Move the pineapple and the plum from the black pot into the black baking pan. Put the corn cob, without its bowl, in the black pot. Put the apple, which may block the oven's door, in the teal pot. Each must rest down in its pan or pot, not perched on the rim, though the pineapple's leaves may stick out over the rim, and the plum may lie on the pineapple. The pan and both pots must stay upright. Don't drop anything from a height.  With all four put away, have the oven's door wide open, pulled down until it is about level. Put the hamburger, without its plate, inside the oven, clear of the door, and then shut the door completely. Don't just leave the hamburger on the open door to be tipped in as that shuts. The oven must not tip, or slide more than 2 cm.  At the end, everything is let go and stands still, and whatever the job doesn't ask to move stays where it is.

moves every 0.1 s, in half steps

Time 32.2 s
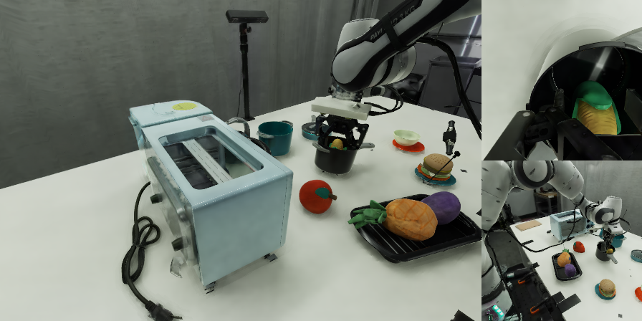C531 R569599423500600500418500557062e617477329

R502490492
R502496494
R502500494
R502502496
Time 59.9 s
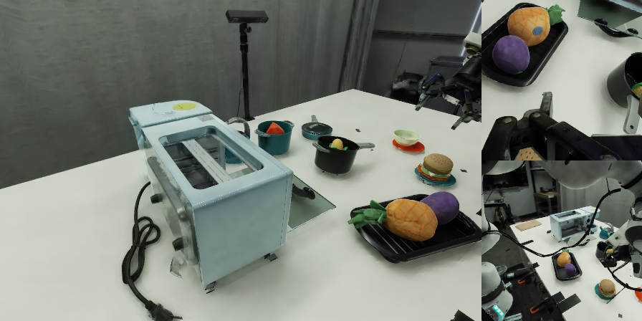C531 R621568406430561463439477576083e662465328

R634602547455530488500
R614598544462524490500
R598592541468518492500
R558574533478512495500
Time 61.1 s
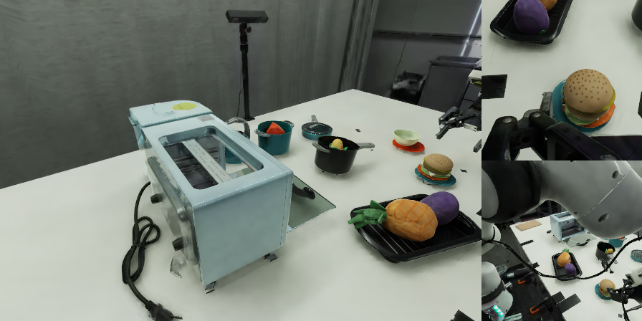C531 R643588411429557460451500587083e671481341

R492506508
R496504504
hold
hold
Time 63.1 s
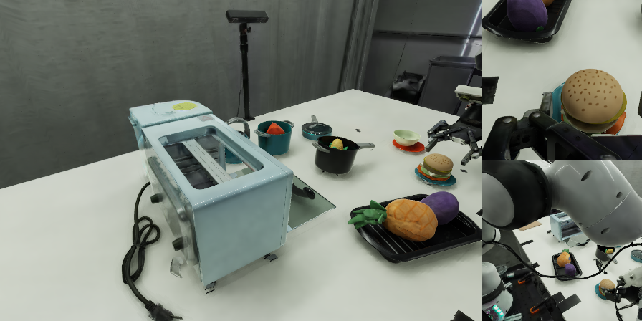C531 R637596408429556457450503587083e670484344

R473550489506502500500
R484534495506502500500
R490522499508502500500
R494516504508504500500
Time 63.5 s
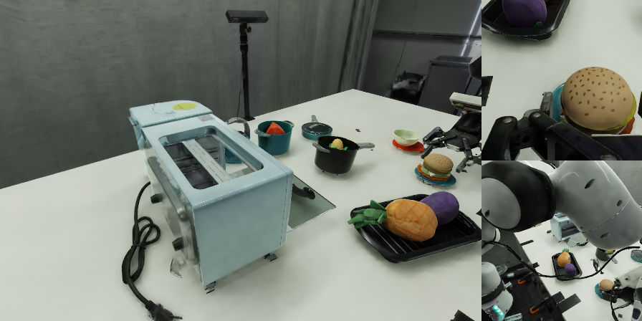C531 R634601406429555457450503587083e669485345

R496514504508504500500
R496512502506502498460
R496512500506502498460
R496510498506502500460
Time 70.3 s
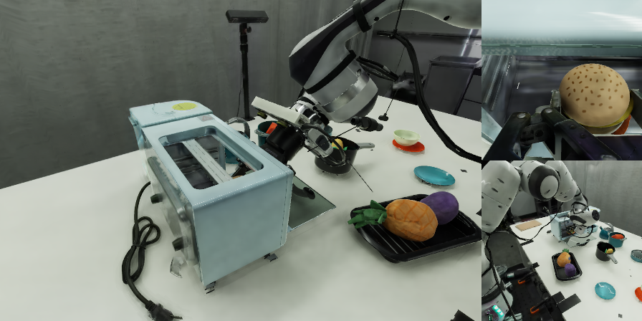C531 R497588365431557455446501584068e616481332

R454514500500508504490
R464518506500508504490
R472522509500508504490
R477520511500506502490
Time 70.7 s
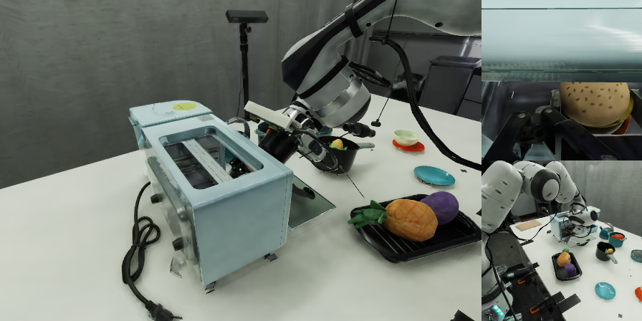C531 R493590363430556455447502585068e614484332

R481514511502506502490
R483510511502506502516
R483506509502506502516
R485506509502506502516
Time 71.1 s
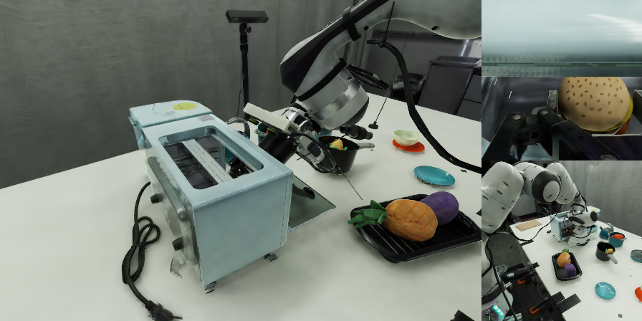C531 R492591363430556455447502585078e613485333

R485506509502506502510
R488506507
R492506504
R496504502
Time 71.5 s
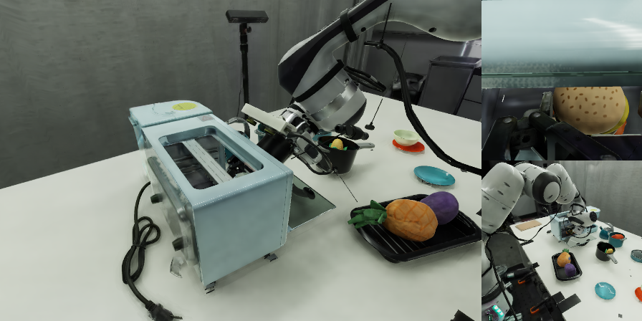C531 R490592364429556457449501586083e612485333

hold
hold
hold
hold
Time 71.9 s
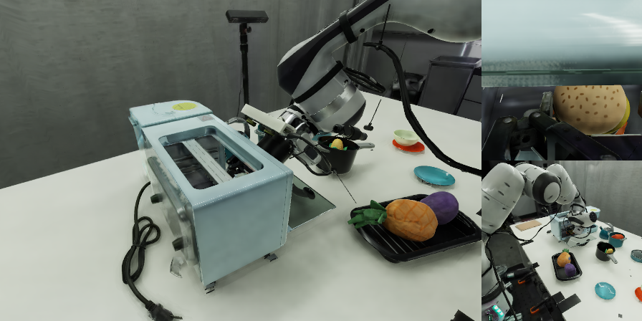C531 R490592364429556458449501586083e612486333

hold
hold
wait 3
R517496511
R533490520
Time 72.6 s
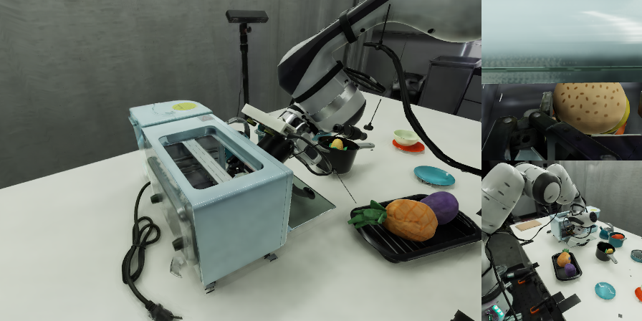C531 R490592365428556458449500586083e613486333

R566480538
R596470549
R636458547494496496500
R666448541490496493500
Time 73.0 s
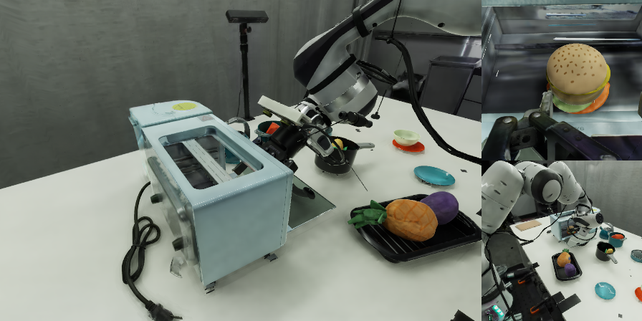C531 R501590375427555459451500587083e618483335

R691446522483496485500
R704450505475496477500
R709468487470498470460
R708482475464500464460
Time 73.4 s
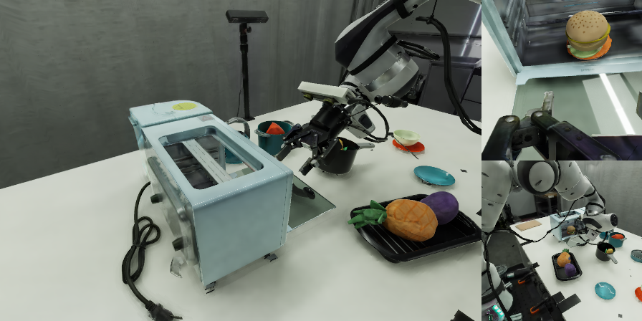C531 R529584382431555454452512587076e629476334

R688522466464500466460
R668554461466500468460
R618586458475500477460
R574604458481498483460
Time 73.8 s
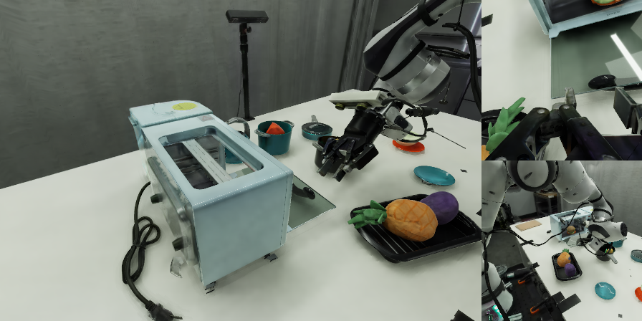C531 R551592380436557448457529585037e634474335

R534592462487496489460
R512578469492496492468
R505550482498496494477
R503524490500496496487
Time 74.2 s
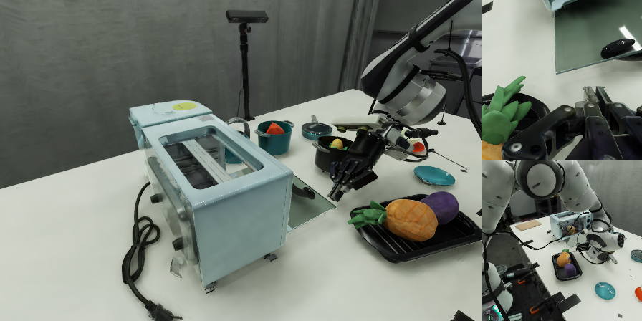C531 R554603376438556445457534584004e634479339

R502506496
hold
hold
R504500496
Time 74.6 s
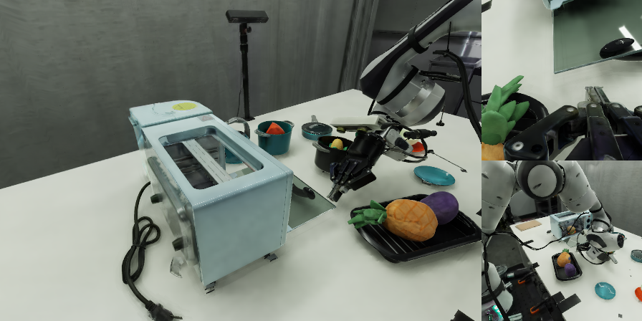C531 R554604377438556445457534584000e633479339

R504500496
R504500496
R502500496
hold
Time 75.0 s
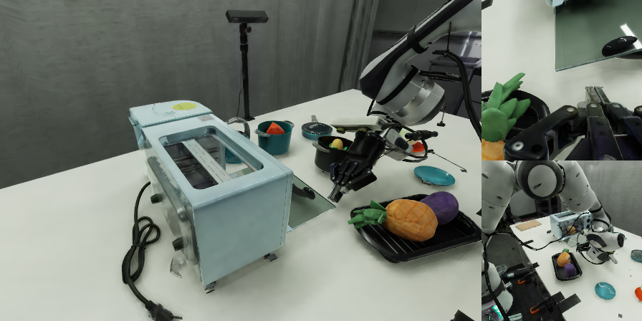C531 R554604376439557445456534583000e633479339

hold
hold
hold
R492504492
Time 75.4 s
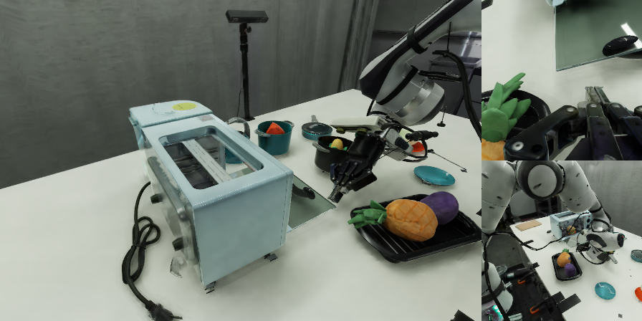C531 R554604376439557445456534583000e633479339

R483512481
R470512470
R460514462
R466494468
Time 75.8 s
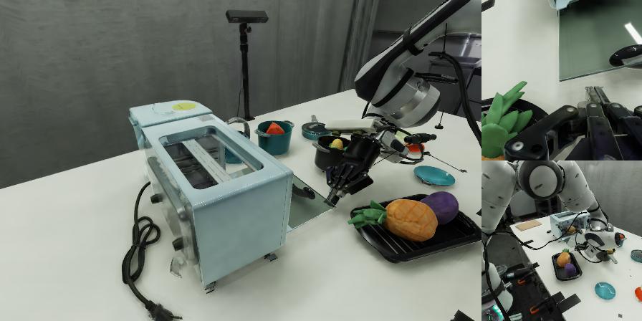C531 R551605373441557443455535582000e632479339

R473474477
R481442485
R485414489
R473388479
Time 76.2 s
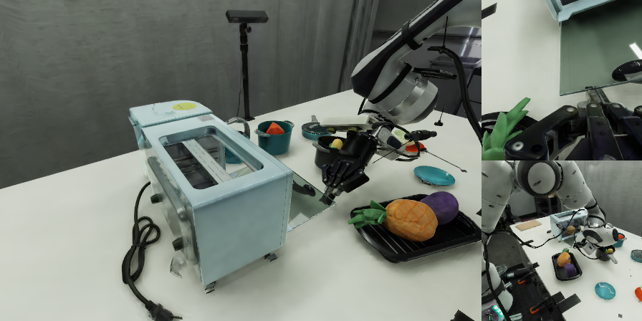C531 R547600372441558444455535582000e631477336

R458368466
R441364449
R429370436
R420386428
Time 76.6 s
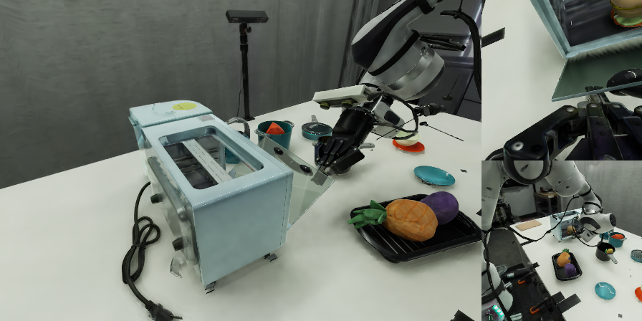C531 R540585369441559445456534583000e631469329

R416402423
R422426430
R431446438
R444466451
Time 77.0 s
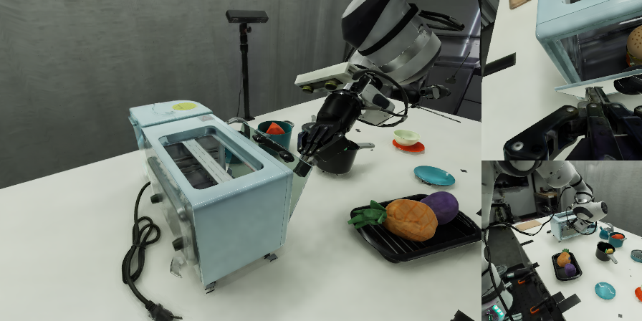C531 R526572359441558443455535582000e628464322

R456480462
R462488468
R463490472
R465492474
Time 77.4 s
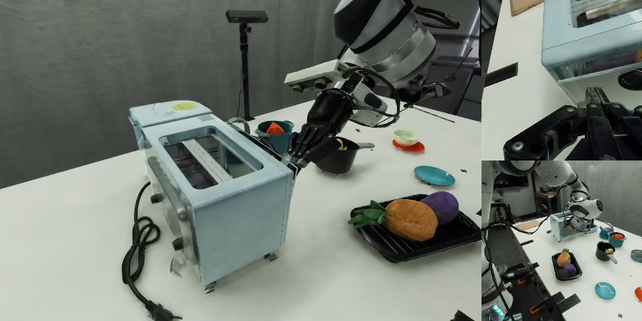C531 R520571354441558443455535582000e627464320

R465494476
R475494485
R482494491
R490496497
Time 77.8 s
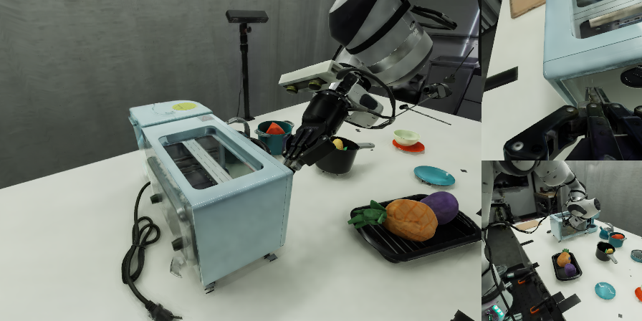C531 R518571352441558443455535582000e626464319

R490496497
R490496497
R492496496
R492496494
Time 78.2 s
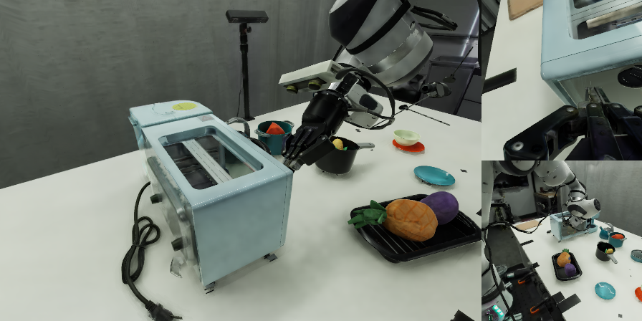C531 R517571353441558444456535583000e626464319

R492496494
R494494494
R494494492
R494494492
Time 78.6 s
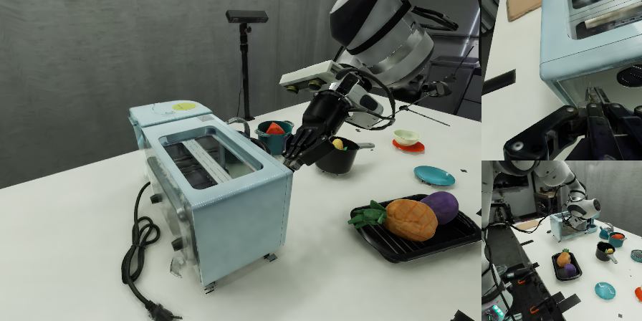C531 R517571353440557445457535583000e626464319

R494494492
R494494492
R494494492
R506494500
R520494507
R547486522
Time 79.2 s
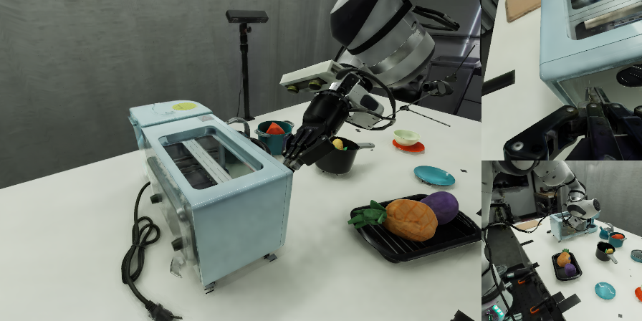C531 R517571353439557445458535584000e627463319

R574476540
R590458545
R596444545
R582448532500494498540
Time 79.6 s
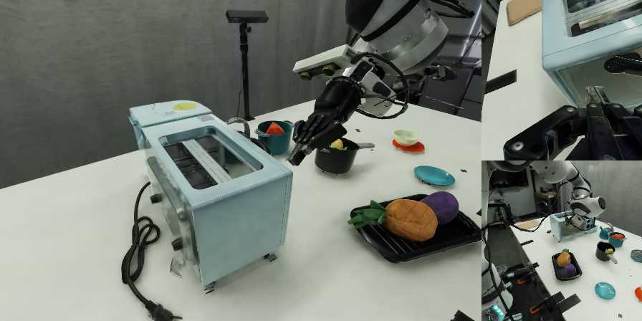C531 R524564359437556446458534584001e630461318

R567456520500492496540
R552478507500492496540
R542496500500494494540
R538506498498494494540
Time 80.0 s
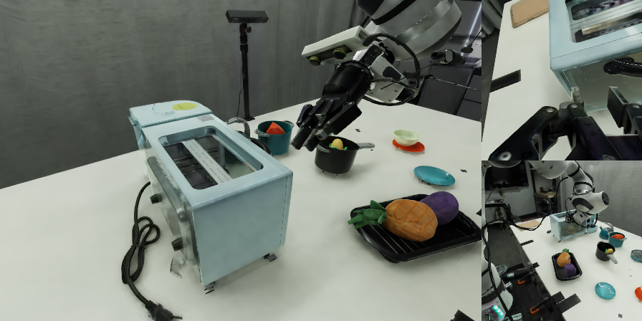C531 R527559361437556446457533584034e632459315

R538510500498494494540
R536510502498494494540
R536508502498494494535
R530506504498496494526
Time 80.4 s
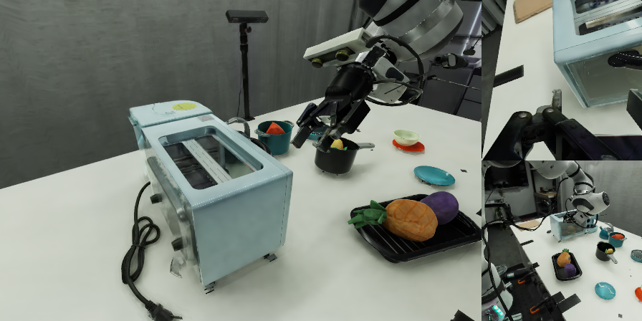C531 R530560360439556445456534583070e632459316

R522502505498498496517
R510500503500500498508
hold
hold
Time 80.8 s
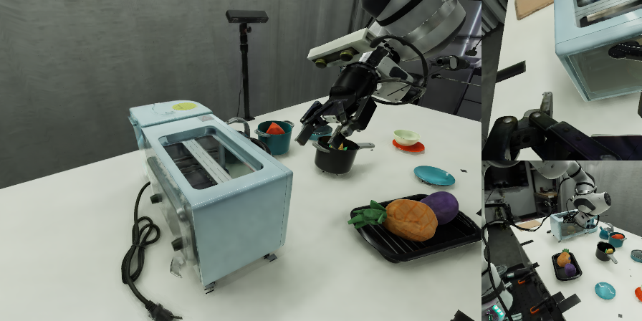C531 R532560361440557444456535583083e633459316

R498498496
R498500496
R496500498
R496502498
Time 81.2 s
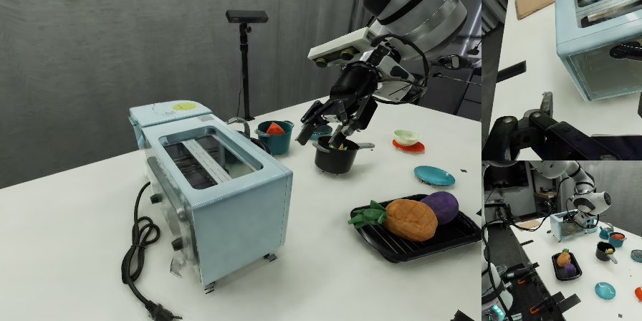C531 R532560361440557444456535583083e633459315

R496502500
hold
hold
hold
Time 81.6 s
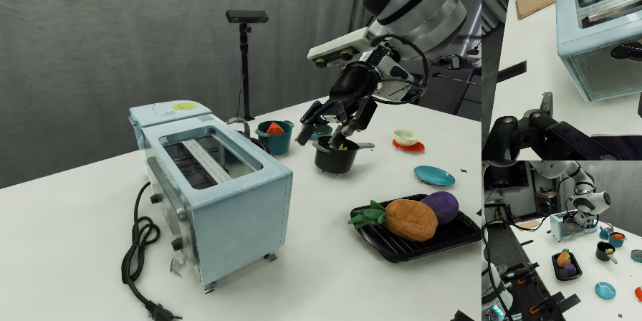C531 R532560360440557444456535583083e633459315

hold
hold
hold
hold
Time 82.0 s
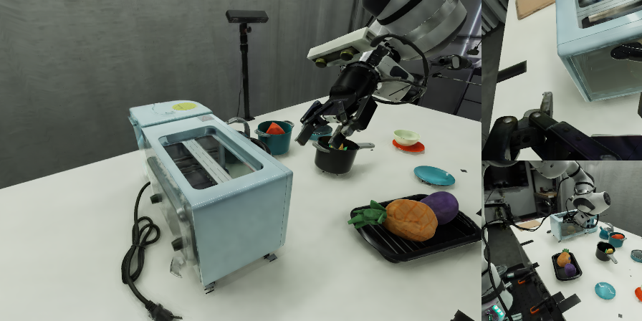C531 R532560360440557444456535583083e633459315

hold
hold
hold
hold
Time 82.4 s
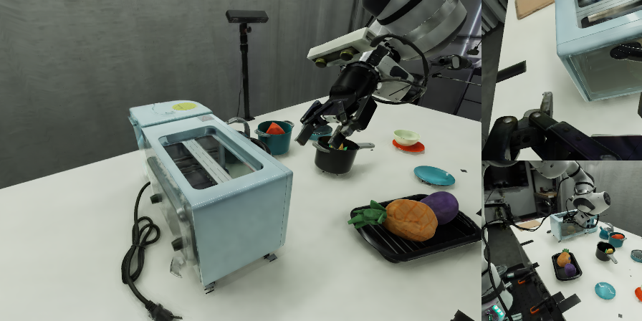C531 R532560361440557444456535583083e633459315

hold
hold
hold
